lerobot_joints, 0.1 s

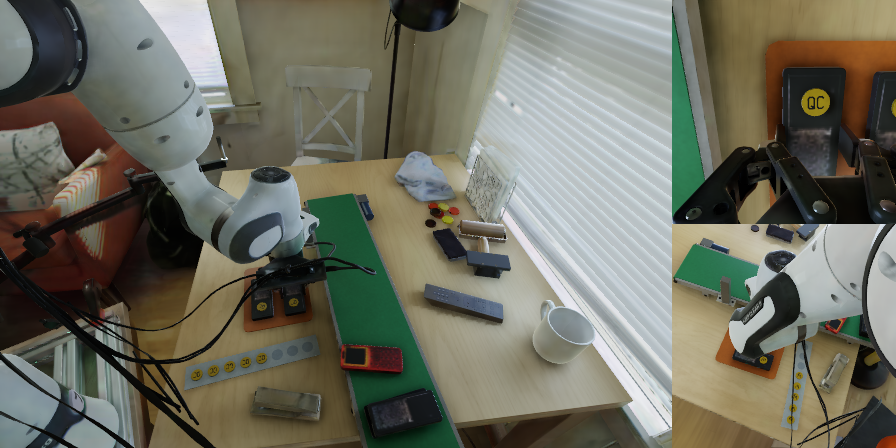R joints 10 26 2 -141 -8 166 -49, 453 109 16, 0 0 -100, -94 35 0, 50. Camera 303 -359 679, 38 63 -68, 85 -53 -2
{"j1.pos": 9.8, "j2.pos": 25.6, "j3.pos": 2.4, "j4.pos": -141.2, "j5.pos": -7.8, "j6.pos": 166.3, "j7.pos": -48.6, "grip.pos": 57}

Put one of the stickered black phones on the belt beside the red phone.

{"j1.pos": 9.4, "j2.pos": 23.5, "j3.pos": 2.9, "j4.pos": -141.8, "j5.pos": -7.5, "j6.pos": 164.8, "j7.pos": -48.9, "grip.pos": 34}
